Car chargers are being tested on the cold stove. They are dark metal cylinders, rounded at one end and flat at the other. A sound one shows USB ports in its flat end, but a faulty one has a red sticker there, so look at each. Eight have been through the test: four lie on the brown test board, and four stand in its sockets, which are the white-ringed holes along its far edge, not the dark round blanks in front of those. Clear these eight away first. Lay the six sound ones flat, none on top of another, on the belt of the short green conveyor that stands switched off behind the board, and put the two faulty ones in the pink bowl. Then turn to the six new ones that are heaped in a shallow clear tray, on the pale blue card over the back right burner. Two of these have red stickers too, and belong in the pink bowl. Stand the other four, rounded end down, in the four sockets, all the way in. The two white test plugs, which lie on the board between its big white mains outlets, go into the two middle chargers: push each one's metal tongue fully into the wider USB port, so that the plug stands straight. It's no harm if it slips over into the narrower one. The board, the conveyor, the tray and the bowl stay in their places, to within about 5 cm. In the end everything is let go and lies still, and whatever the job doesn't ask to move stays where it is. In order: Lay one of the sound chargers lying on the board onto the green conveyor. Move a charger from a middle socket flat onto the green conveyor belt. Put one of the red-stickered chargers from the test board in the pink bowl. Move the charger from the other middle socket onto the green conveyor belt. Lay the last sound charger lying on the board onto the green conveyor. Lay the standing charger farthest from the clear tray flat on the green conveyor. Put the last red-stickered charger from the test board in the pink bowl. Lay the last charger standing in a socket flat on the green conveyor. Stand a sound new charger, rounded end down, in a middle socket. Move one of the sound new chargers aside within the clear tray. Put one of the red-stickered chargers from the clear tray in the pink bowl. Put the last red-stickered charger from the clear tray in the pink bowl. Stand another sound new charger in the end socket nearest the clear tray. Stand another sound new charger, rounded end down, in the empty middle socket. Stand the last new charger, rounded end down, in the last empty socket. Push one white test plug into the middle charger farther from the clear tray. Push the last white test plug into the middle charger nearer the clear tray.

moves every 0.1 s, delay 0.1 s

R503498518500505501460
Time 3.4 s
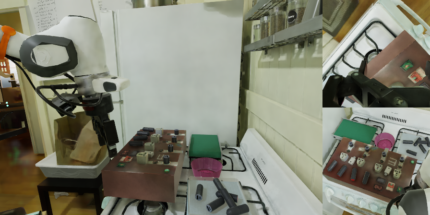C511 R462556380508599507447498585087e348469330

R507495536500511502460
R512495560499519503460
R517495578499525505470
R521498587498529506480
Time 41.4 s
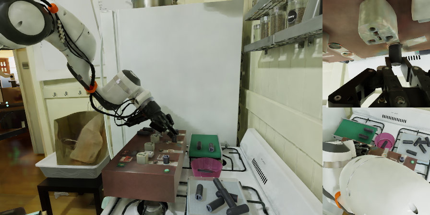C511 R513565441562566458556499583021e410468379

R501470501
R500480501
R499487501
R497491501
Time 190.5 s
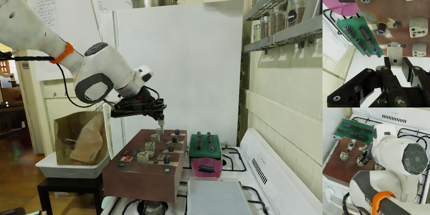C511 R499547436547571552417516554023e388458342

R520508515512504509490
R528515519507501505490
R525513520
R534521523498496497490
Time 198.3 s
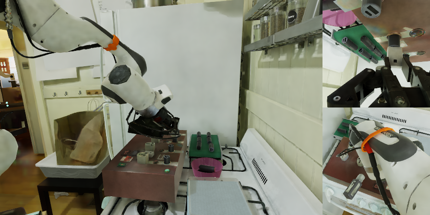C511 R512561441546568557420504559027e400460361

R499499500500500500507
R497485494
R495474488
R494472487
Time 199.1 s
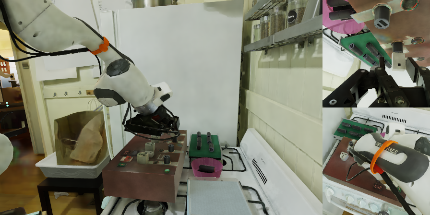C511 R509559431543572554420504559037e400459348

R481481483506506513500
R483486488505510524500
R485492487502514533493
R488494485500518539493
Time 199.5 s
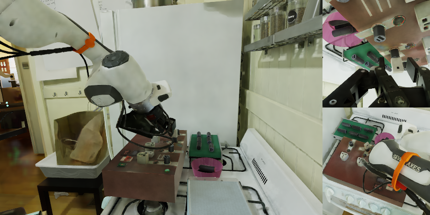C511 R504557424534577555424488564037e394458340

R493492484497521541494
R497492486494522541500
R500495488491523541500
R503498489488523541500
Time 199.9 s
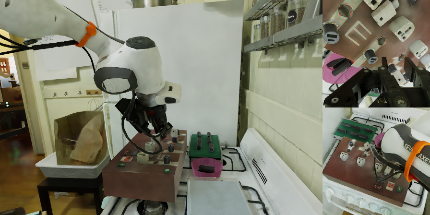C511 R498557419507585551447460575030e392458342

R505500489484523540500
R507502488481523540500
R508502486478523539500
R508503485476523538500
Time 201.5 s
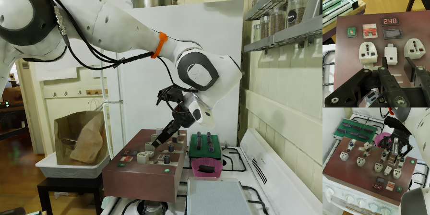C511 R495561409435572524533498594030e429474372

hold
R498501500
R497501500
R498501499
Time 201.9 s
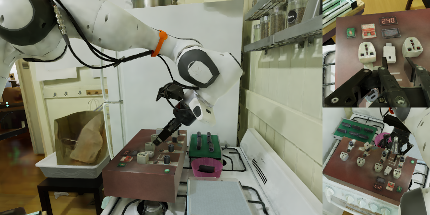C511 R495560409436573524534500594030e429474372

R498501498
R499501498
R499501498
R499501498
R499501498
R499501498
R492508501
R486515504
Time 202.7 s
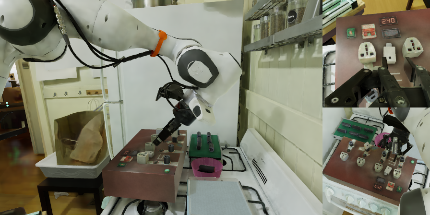C511 R495560409435573523534500594030e428474372

R484519505
R485521506
R490519504
R494516503502499497500
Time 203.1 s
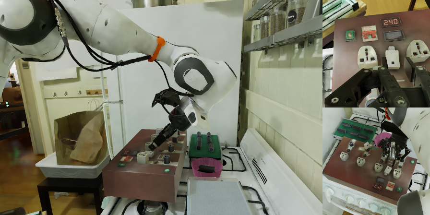C511 R491565411434572522534502594030e428474373

R498513502502499497500
R500511502502499497500
R501510502502499497500
R502510502502499497500
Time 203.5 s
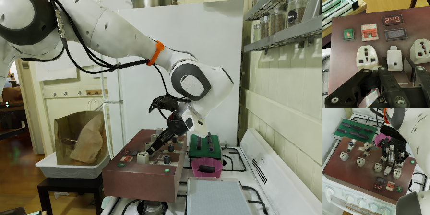C511 R489569411434572522534503594030e427474373

R502509501502499497500
R502508501502499498500
R502507501502499498500
R502506501502499498500
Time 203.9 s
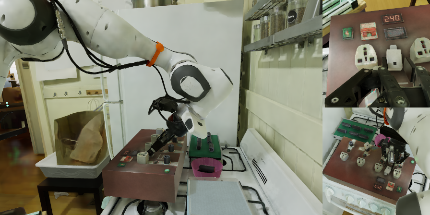C511 R489569411434572522534503594030e427474373

R502506501502499498500
R502506501502499498500
R501505500502499498500
R501503500
hold
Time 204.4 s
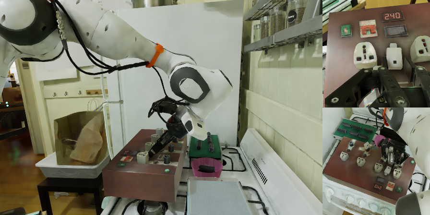C511 R489571411435573522533501594030e427474373

R501498500
R501497500
R501497500
R500497500
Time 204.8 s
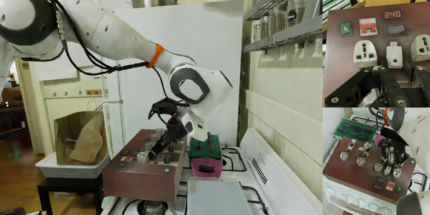C511 R490572411435573522533500594030e427474373

hold
hold
hold
hold
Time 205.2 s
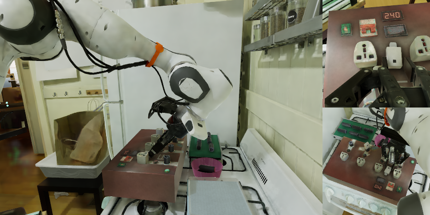C511 R490571411435573523533500594030e427474373

hold
R500501500500500500470
R500500500500500500470
R500500500500500500474
R500500500500500500477
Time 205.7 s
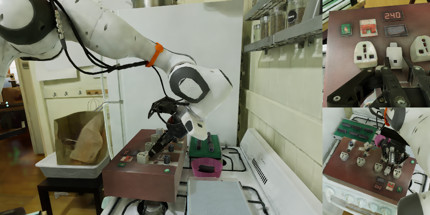C511 R489571411435573523533500594023e427473373

R500485500500500498477
R499470500500500496477
R501465501501498483490
R502465502502496471490
R500471504502495462490
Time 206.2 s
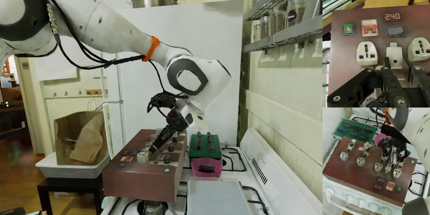C511 R492566410442579521531497595023e422470369

R494474505503494459490
R490479504503493458490
R489483503502493458490
R489487502501493459490
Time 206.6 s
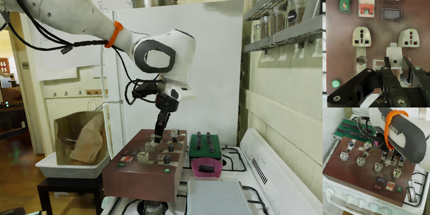C511 R496558412480596517518486597023e403460356

R491489502500492459490
R494490501499492459490
R497490500498493459490
R501491498496493460490
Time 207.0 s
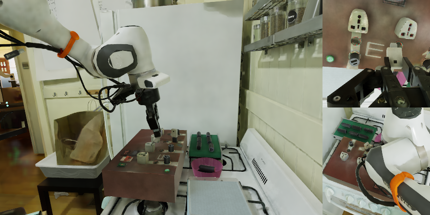C511 R496554414524596514500485599023e387458341

R504491498495494460490
R512491501494495463490
R520490504494497466490
R529508507496500478490
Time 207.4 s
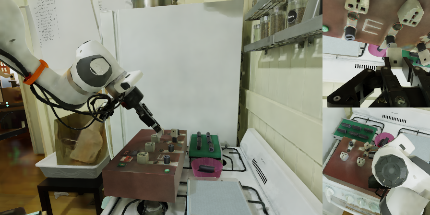C511 R497550416562578513486495599023e376458341

R537524511499502489490
R534523510501503497490
R532515510503503501490
R527505509503503501490
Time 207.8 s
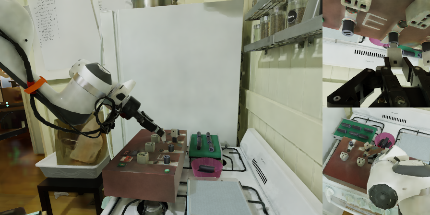C511 R500555417572568511483502599023e376458351

R523499506503503500490
R520496504503503500490
R518496502502503500490
R516497501502503500490
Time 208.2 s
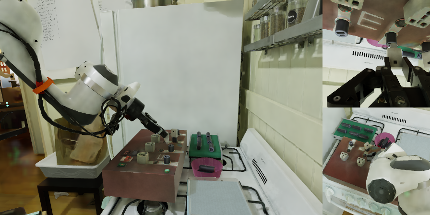C511 R503556419572568511484501599023e381458352

R511500500
R506502500
R502501499
hold
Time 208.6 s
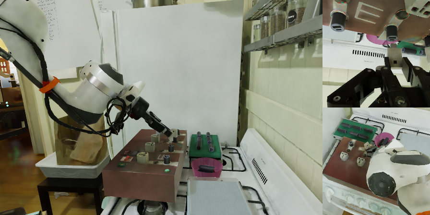C511 R507556420572569511486499599023e384458353

R499499498
R499498497
R499498497
R499498497
R499498497
R499498498
R498498498
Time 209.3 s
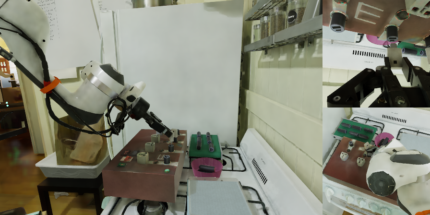C511 R507556419572569511486499599023e384458353

R498498499
R498498499
R498499499
R498501499
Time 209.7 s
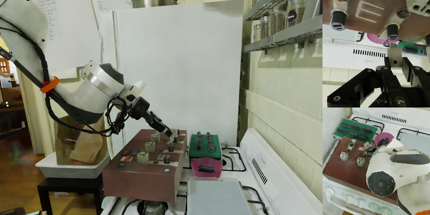C511 R507556419572568511486499599023e384458353

R498502499
R498502499
R498502499
R498501499
hold
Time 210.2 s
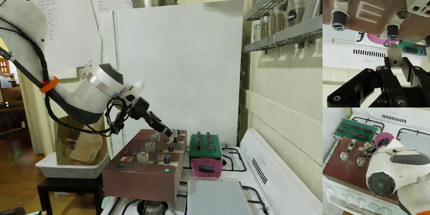C511 R507556419572568510486500599023e384458353

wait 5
R499501500499499501490
R498503500
R499503500
R499504500
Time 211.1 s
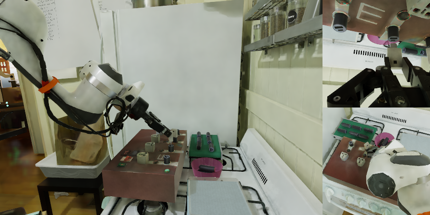C511 R506556419572568510486500599023e383458353

R500504500
R500505501
R501505501
R501505501
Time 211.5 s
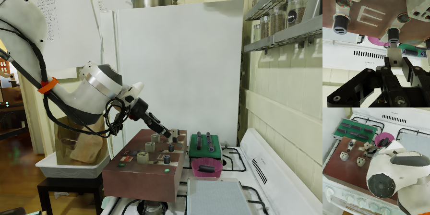C511 R506557419572569510486500599023e383458353

R502505501
R502506502
R502507502
R502509502
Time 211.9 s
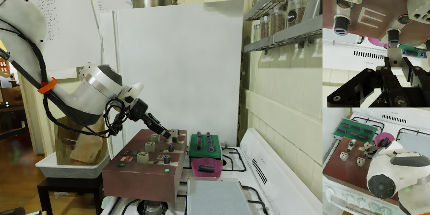C511 R506557419572569510486500599023e383458353

R503508502
R503508502
R504507503
R504506503
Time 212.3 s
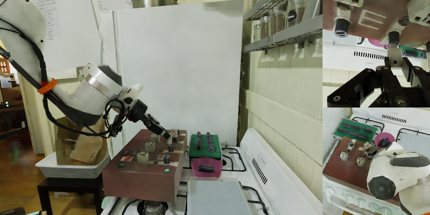C511 R505558418572568510486500599023e383458353

R504506503
R504506503
R504505503
R504505503
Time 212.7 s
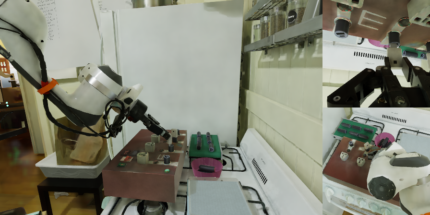C511 R505558418572568510486500599023e384458353

R504505503
R503505502
R502504502
R502498502
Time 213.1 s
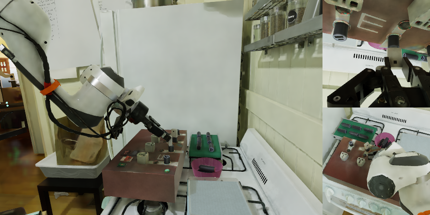C511 R506560419571569510485501599023e386458354

R501495501
R499495500
R499495499
R499495499
R499495499
R498496499
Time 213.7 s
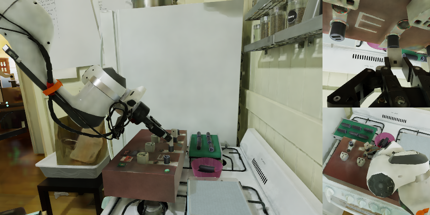C511 R507560419571569510485500599023e387458354

R498496499
R498497498
R498499498
R498500498
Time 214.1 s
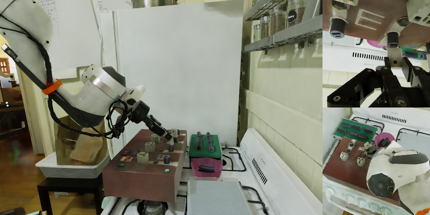C511 R507559419572569510485500599023e386458354

R497502498
R497502498
R497502498
R498501499
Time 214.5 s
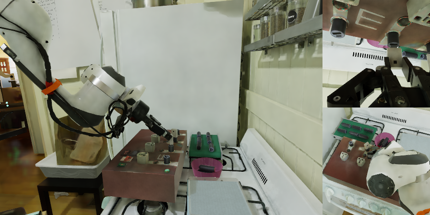C511 R507559419572569510485500599023e386458354

hold
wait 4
R500504500
R499507500
R499507500
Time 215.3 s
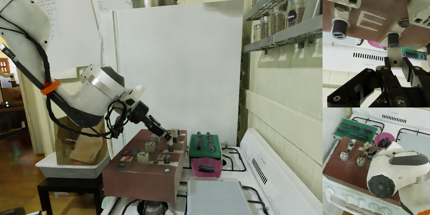C511 R506560419572569510485501599023e385458354

R500506501
R501504502
R502504502
R502504502
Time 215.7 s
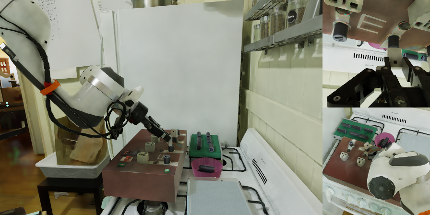C511 R506560419572569510485501599023e385458354

R502504502
R502504502
R502504502
R502504502
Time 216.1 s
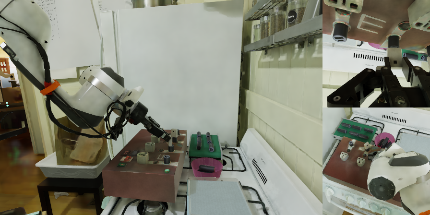C511 R506560419572569510485501599023e385458354

R502504502
R502503502
R501502501
R501502501
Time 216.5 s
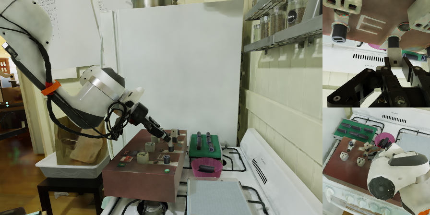C511 R506561419572569510485500599023e386458354

hold
hold
R501501500500500500514
R500501500500500500514
R500501500500500500514
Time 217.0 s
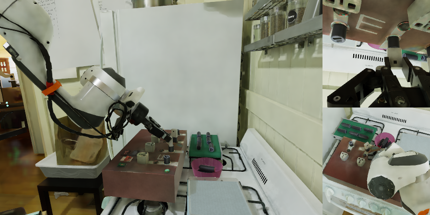C511 R506561419572569510485501599027e387458354

R500498501500500500507
R500479501
R500462501
R494444500499500500500
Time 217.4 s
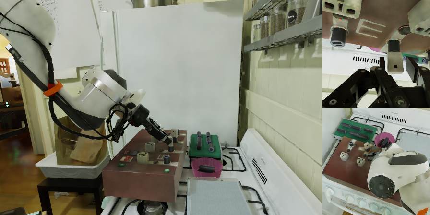C511 R507562419571570510486500599037e387458354

R490449498
R481440493498499502500
R472448487496500509523
R464453484495499516523
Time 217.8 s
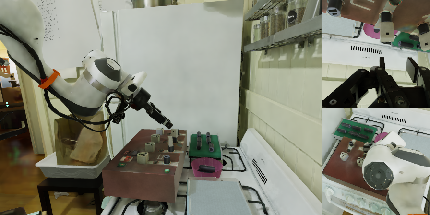C511 R507547422570571511486498599038e380458351

R467469486495498514521
R474483490497497510511
R483495492498498506500
R488502494498498505500
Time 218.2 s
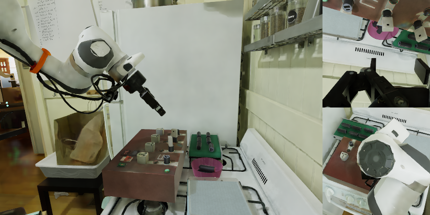C511 R501537419563577509487500599061e373458343

R490503494498499504500
R490503495498499504500
R491501496499499503500
R493499497
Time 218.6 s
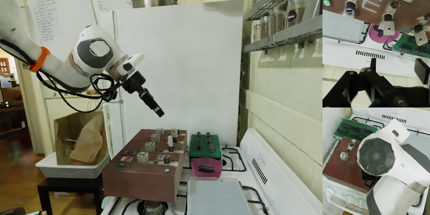C511 R500538419560579508486501599061e373458342

R495497497
R497498497
R498500498
hold
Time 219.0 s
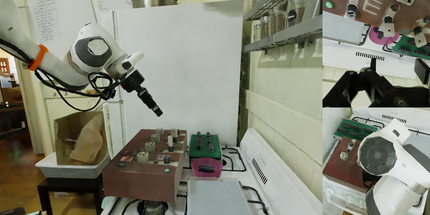C511 R499537418559580508486501599061e372459341

hold
hold
hold
hold
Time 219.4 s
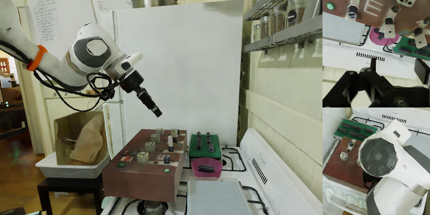C511 R498537418559580508486501599061e371459340

hold
hold
hold
hold
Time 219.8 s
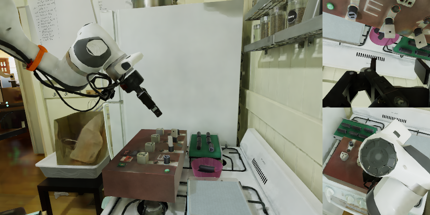C511 R498537418559580508486501599061e371459340

hold
hold
hold
hold
